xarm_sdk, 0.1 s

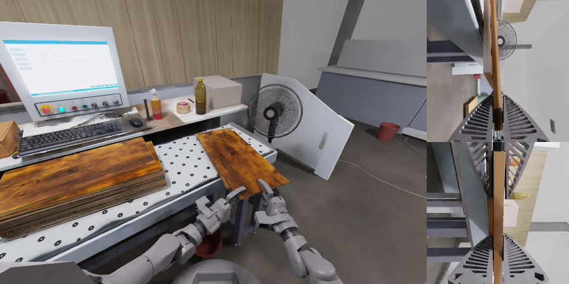R 362 -208 22, 98 19 4, -4 -1 100, 20. L 316 -117 22, 68 -74 3, -4 1 100, 19. Base. Camera -223 23 615, 85 -1 -53, -1 -100 0
right.set_servo_cartesian([361.6, -208.2, 21.9, 87.9, 0.0, 100.7])
right.set_gripper_position(140)
left.set_servo_cartesian([315.6, -116.8, 21.7, 88.0, -1.6, 42.7])
left.set_gripper_position(133)
base.move(0.0, 0.0, 0.0)

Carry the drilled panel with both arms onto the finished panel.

right.set_servo_cartesian([360.8, -208.4, 24.6, 87.8, 0.5, 101.1])
right.set_gripper_position(0)
left.set_servo_cartesian([316.9, -116.1, 22.9, 87.7, -1.5, 42.8])
left.set_gripper_position(0)
base.move(0.0, 0.1, 0.0)
